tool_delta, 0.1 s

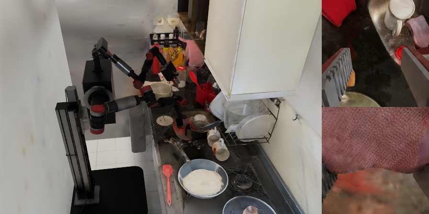R 138 1255 1621, 18 94 29, 12 27 -96, 60. L 120 1022 1795, 54 83 -15, -28 1 -96, 40. Camera 1226, 0 56 83, 100 0 0

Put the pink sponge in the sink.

R493506521500500500497 L500500500500500500499
